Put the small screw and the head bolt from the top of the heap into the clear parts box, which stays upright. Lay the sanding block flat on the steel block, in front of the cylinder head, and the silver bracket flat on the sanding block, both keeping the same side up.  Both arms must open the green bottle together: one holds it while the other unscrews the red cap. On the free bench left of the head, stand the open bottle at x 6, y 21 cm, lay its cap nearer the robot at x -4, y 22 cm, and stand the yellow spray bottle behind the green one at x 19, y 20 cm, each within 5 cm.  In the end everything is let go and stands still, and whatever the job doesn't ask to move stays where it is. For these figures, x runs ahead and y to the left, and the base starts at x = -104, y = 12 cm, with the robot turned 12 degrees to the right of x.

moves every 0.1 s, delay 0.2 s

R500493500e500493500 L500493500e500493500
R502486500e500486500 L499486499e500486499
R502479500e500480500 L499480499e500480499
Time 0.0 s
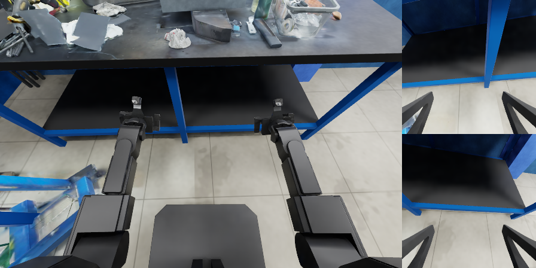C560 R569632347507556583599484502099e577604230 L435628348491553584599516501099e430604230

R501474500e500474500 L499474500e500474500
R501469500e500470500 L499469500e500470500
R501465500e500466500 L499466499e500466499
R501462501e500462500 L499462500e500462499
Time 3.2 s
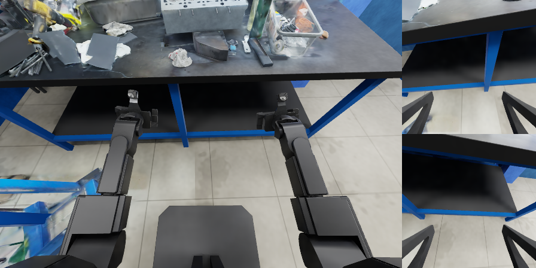C560 R574626348507556583599484503099e584604232 L439622349490552585599516502099e433604232

R499484500e492462499 L500484499e507462498
R499483500e493465499 L500484500e507465498
R500483500e495467499 L502484500e507468499
R502483500e496470499 L501484500e505470499
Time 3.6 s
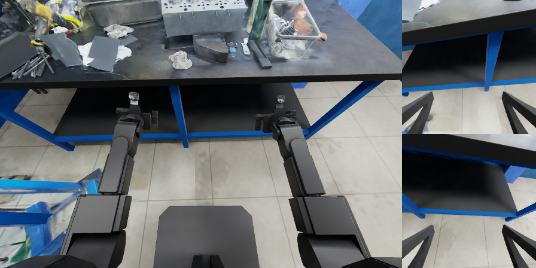C561 R573630345508556582599484502099e582606229 L439626348491552585599516501099e431606231

R502484500e497473499 L500484500e503473499
R500484500e497475500 L499484500e502475499
R500483500e498478500 L501484500e502478499
R500483500e499481500 L501484500e501481499
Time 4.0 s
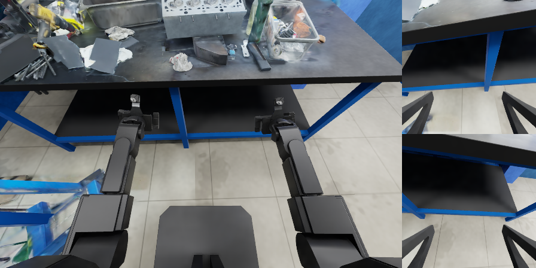C559 R571631348508556582599484502099e579604232 L436627351491552585599516501099e430604233

R500486500e499484500 L500485500e501484500
R500488500e500487500 L500488500e500487500
R500491501e500490500 L500491500e500490500
R500494501 L500494500
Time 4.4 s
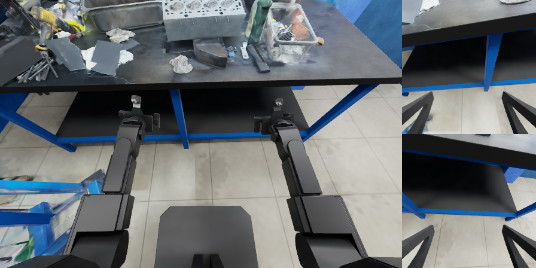C560 R572633346508556582599484502099e580606229 L438629349491552585599516501099e432606231

R499497501 L500496500
L500497500
R500498501 L500497501
R500498501 L500497500
L500497500
L500497501
L500497500
L500497500
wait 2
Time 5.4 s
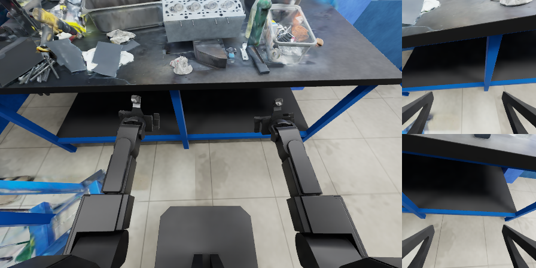C560 R572634346508556582599484502099e580607229 L438629349491553585599516501099e432607231

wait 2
R511489491501502501500 L500485496499502499500
R521479483502503501500 L500470492498504498500
R536467473504505501500 L498447489499505498500
R544461468505506501500 L494435487499505498500
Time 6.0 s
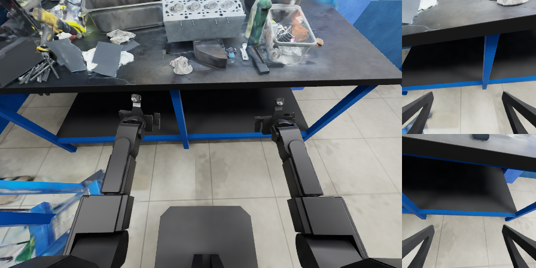C560 R574632344508556583599485501099e581606227 L440627347494555583599514498099e431606231

R545455467506506500500 L496427487501506498500
R543454467506506500500 L496427488501507498500
R543454467506506501500 L496427489501507499500
R543455467505506501500 L495423491502506499500
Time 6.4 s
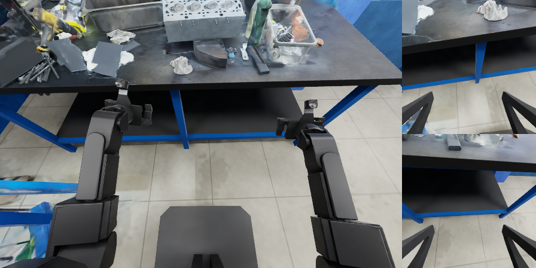C560 R590618332513552584599488492099e587604214 L441607340505562578599507488099e425604230

R543455467505506500500 L498424490502506498500
R543455467505506500500 L497428489501505498500
R543456466505506499500 L496440492502504499500e465475527
R543456466505506499500 L496450495503503500500e458470521
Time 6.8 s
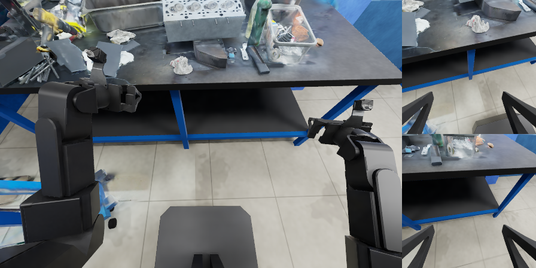C560 R607603319519547586598493482099e594599202 L441582333516566573597501477099e417600238

R542457466504506500500 L497476495500503503500
R543457466504506500500 L501489500502502502500
R542457467504506499500 L502498501e481486499
R542458466504506499500 L502499501e476482499
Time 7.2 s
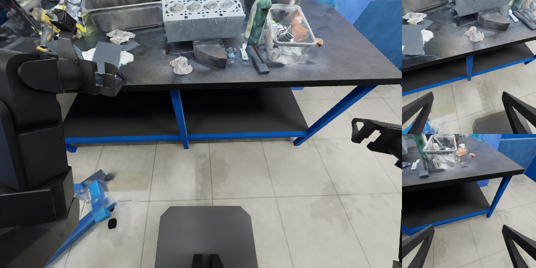C560 R624587306525543587596498474099e600592191 L439566331519564574597501475099e405591245

R534464472504505500500 L497499499499501503500
R530471477502505499500 L501498500
R514483488 L501498501e485488499
R506493495 L501498501e485487499
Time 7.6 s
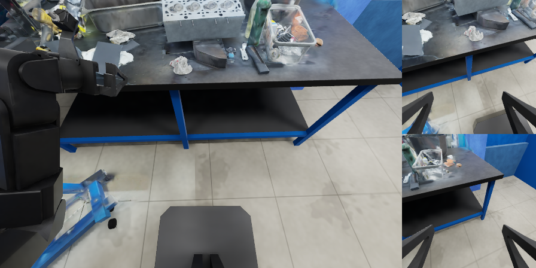C560 R639573294531539587594501466099e604586184 L439567331519565574596501474099e400588245

R499499499 L498499499
L499497501
L499498501
hold
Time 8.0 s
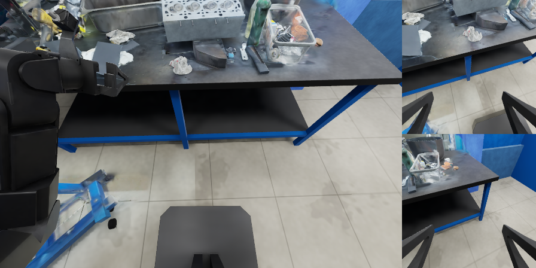C560 R642570292533538587594500465099e605584182 L440566331520565574596500473099e398586244

hold
hold
B505501501
B510501502
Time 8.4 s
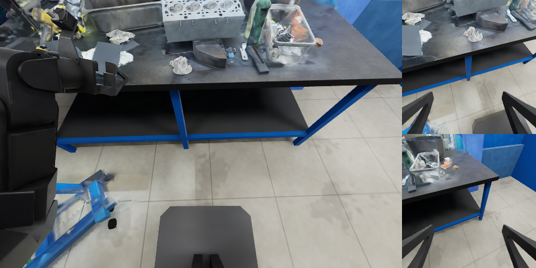C560 R642570292533538587594500465099e605584182 L440566331520565574597500474099e397586245

B515502503
B518503503
B520504504
B520504505
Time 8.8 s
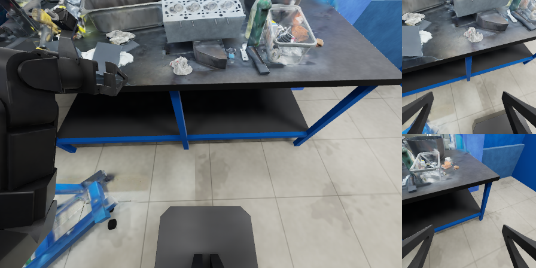C560 R641569297531538587594500467099e607583186 L438565332518565574597500476099e398584245

B520504505
B520504505
B520504505
B520505504
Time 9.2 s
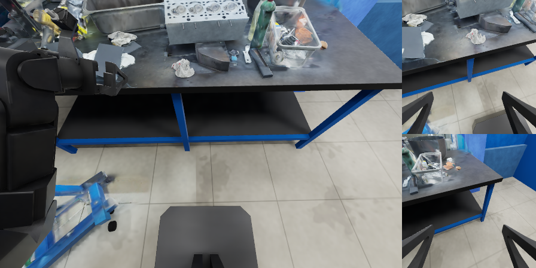C560 R641570294533538587594500465099e605584185 L440566335520565574596500473099e397585248

B520505504
B520505504
B520504504
B520504505
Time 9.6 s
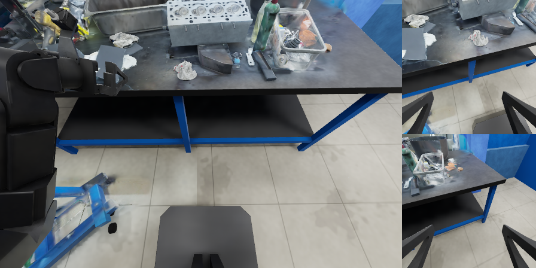C560 R641569296531538587594500466099e607584186 L439565333519565574597500475099e398585245

B520504505
B520504505
B520504505
B520504504
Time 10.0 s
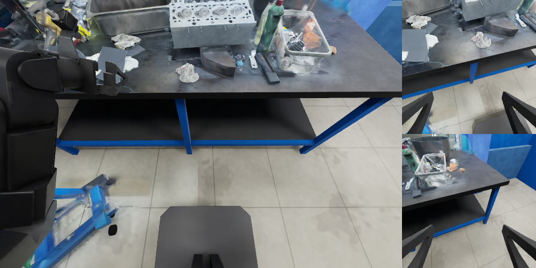C560 R643565297532538587594500465099e607580187 L441561336520565574597500474099e399581249

B520504504
B520504504
B520505504
B520505505
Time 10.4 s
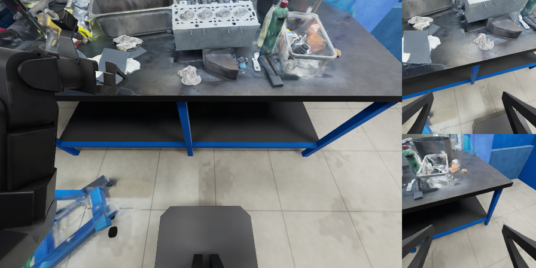C560 R641572293533538587594500465099e605587183 L440569333520565574596500473099e397588246

B520505505
B521504505
B521504505
B521504504
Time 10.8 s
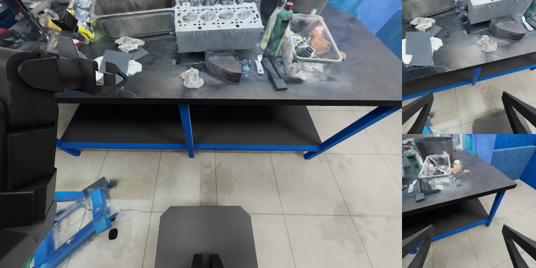C560 R644566292531538587594500466099e610581182 L442563330519565574597500475099e401582242

B520504504
B520504505
B520504505
B520504505
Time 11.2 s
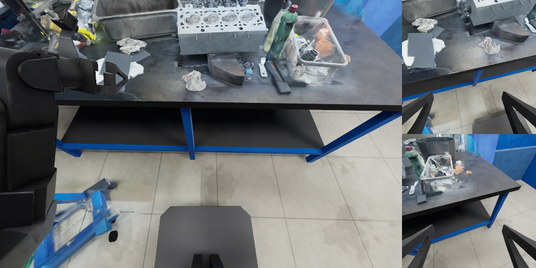C560 R641572292533538586593500464099e604586183 L439568333520565574596500473099e396587247

B520504504
B520504504
B520504504
B520505505
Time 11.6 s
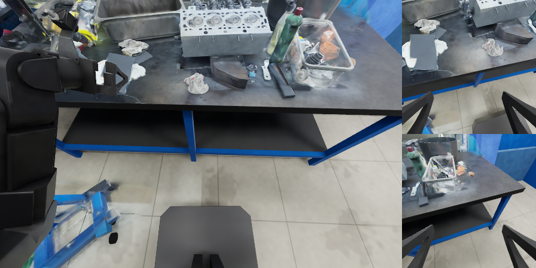C560 R642570296532538587594500465099e606585186 L440566335520565574597500474099e398586248

B520505505
B520505505
B520504505
B520504504
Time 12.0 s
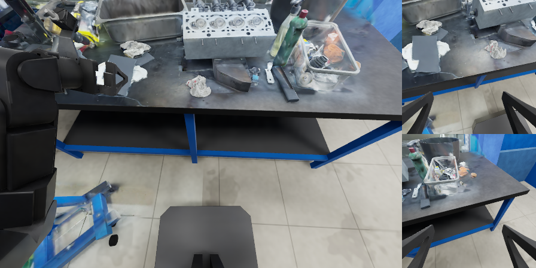C560 R639573290532538587594500465099e604587180 L437569329520565574597500474099e395588242

B520504504
B520504504
B520504504
B520504505
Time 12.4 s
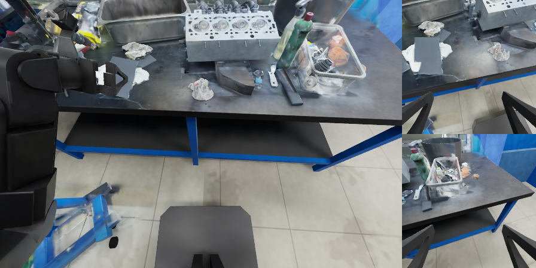C560 R639573289534538586593500463099e601587180 L438569332521565573596500472099e394588246

B520504505
B520504505
B520504505
B520504504
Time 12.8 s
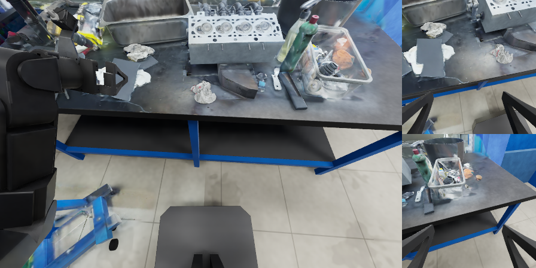C561 R642570295531538587594500466099e608584185 L440566332519565574597500475099e399585244

B520504504
B520504504
B520504504
B521505505
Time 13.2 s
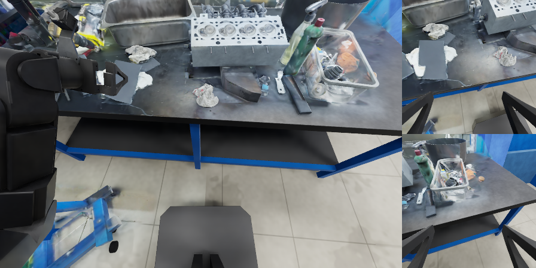C561 R643568295532538587594500466099e607583185 L441565333519565574597500475099e399584245

B521505505
B521505505
B520504505
B520504505
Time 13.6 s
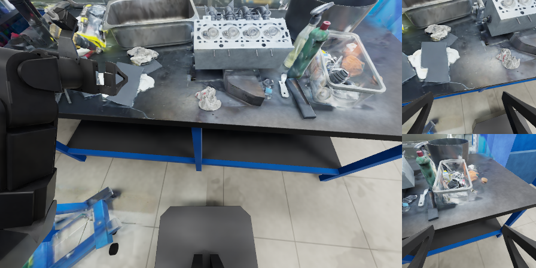C561 R642570291532538587594500466099e607585181 L440566329519565574597500475099e399586241

B520504504
B520504504
B520504504
B520504505
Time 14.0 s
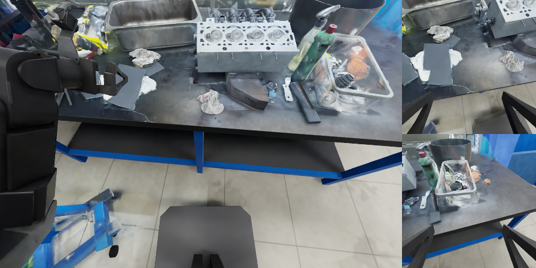C560 R643569295531538587594500466099e608584185 L441566333519565574597500475099e399585245

B520504505
B520504505
B520504504
B520504504
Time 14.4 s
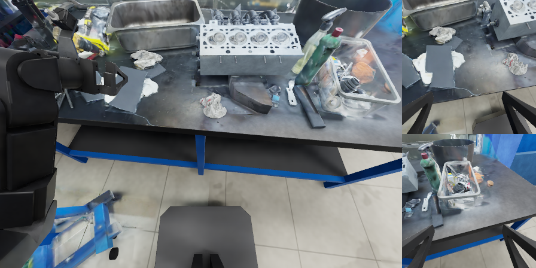C560 R641568295532538587594500466099e605583185 L439565334519565574597500474099e397584247

B520504504
B520504505
B520504505
B520504505
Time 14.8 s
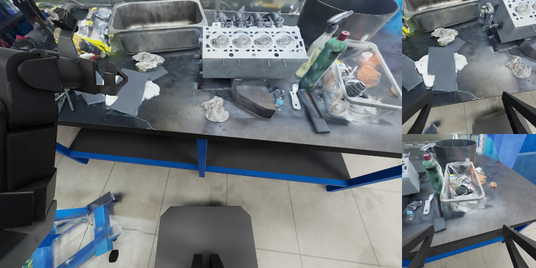C560 R641572298530538587594500467099e608586187 L438568332518565574597500476099e398587245

B520504505
B521504504
B521504504
B521505504
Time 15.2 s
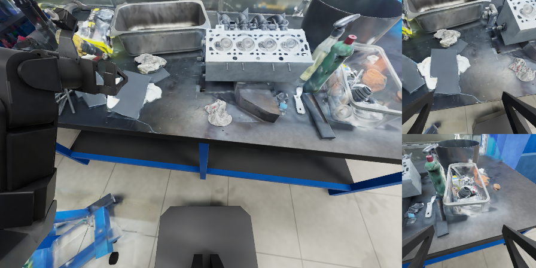C560 R643570297531538587594500466099e608584187 L440566334519565574597500475099e399585247

B520505505
B520505505
B520504505
B520504505
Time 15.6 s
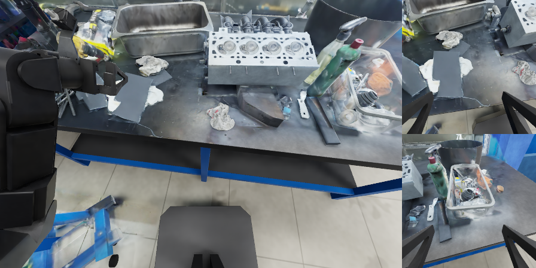C560 R641569289532538587594500465099e605583179 L439565328520565574597500474099e397584241

B520504504
B520504504
B520504504
B520504505
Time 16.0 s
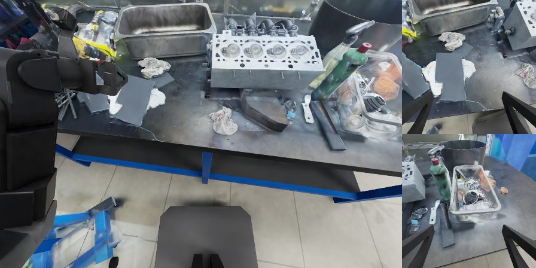C559 R642569297532538587594500465099e606583187 L440565336520565574597500474099e398584249

B520504505
B520504505
B520504505
B520504504
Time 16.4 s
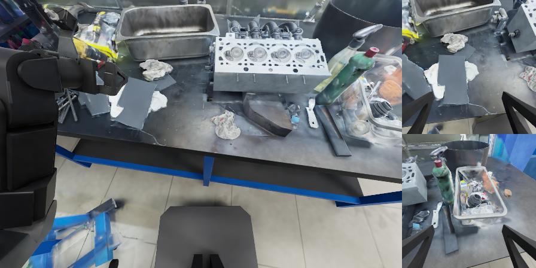C560 R641566301531538587594500467099e607581191 L439562337518565574597500476099e398582249

B520504504
B521504504
B521504504
B521504505
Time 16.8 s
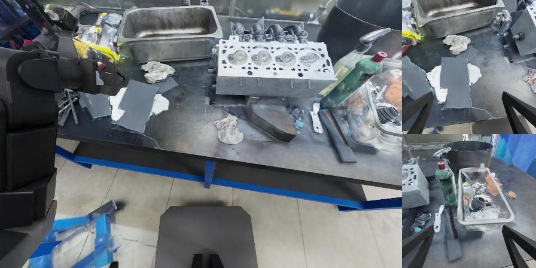C560 R640575297532538587594500465099e604589187 L439571336520565574596500474099e396590249

B520504505
B520504505
B520504505
B520504504
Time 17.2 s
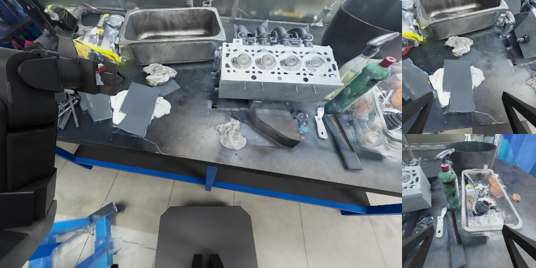C561 R637573293532538587594500465099e601588184 L435569332520565574597500474099e393589245

B520504504
B520504504
B520504505
B520504505
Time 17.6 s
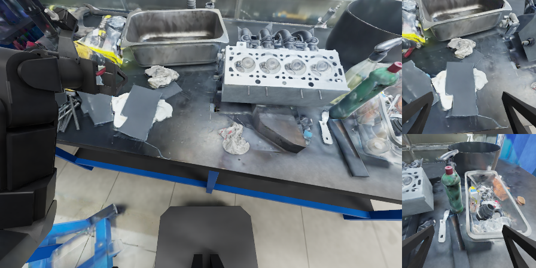C560 R642568291532538587594500465099e606583182 L440564331520565574596500474099e398584244

B520504505
B520504505
B520504504
B516503503
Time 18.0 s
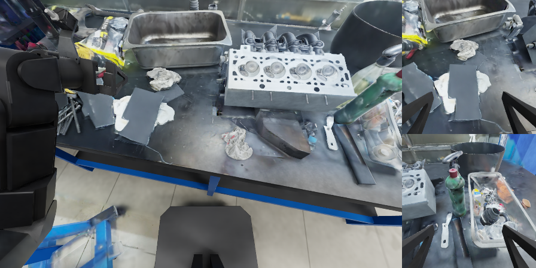C561 R643568295532538587594500465099e607582185 L441564334519565574597500474099e399583247

B511502502
B506502501
hold
hold
